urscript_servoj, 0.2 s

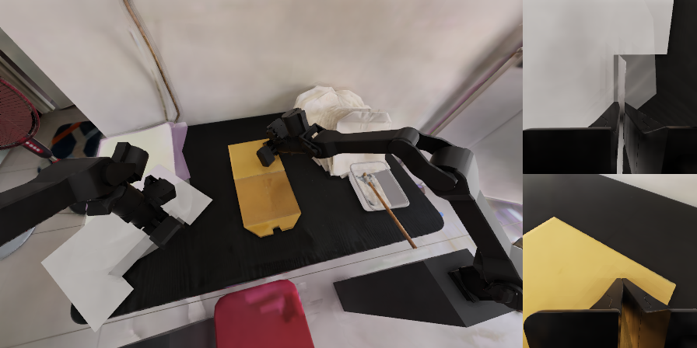R joints 34 147 108 3 -2 -2, 547 -10 15, 65 49 -57, 60 -80 0, 0. L joints -9 101 66 -55 2 37, 302 333 45, 1 -4 -100, -73 -69 2, 0. Camera 84 117 530, 54 -13 -83, -23 -97 1
servoj([0.5941, 2.5615, 1.8906, 0.0566, -0.0416, -0.0283]) # right
rq_move(255) # right
servoj([-0.1643, 1.7571, 1.1570, -0.9597, 0.0420, 0.6467]) # left
rq_move(255) # left

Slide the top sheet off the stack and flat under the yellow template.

servoj([0.5978, 2.5611, 1.9069, 0.0310, -0.0327, -0.0262]) # right
servoj([-0.1803, 1.7189, 1.1126, -0.9553, 0.0379, 0.7165]) # left
